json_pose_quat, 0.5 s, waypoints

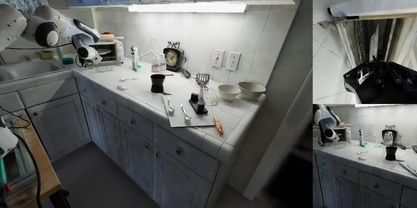R 753 556 122, 64 74 -22, 16 15 98, 5. Camera 133 -776 419, 62 60 -51, 70 -71 1
{"arm": {"position": [0.753, 0.556, 0.122], "rotation": [0.212, 0.277, 0.730, 0.588], "gripper": 0.005}}

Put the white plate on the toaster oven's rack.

{"arm": {"position": [0.774, 0.590, 0.098], "rotation": [0.217, 0.292, 0.744, 0.560], "gripper": 0.000}}
